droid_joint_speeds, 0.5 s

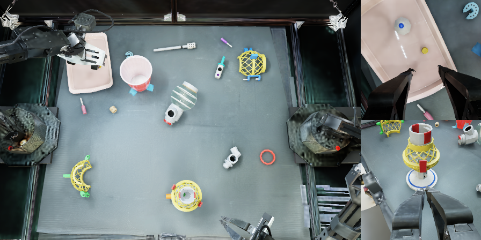R joints 66 26 17 -69 84 135, -258 -139 109, 52 78 -34, 83 -56 0, 0. L joints 43 -8 44 12 42 -41, 227 268 70, 24 -7 -97, -24 -97 1, 33. Camera -207 -15 934, 27 -1 -96, 0 -100 1

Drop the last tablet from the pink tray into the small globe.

[0.00, 0.00, 0.00, 0.00, 0.00, 0.00, 1.00, 0.00, 0.00, 0.00, 0.00, 0.00, 0.00, 0.44]
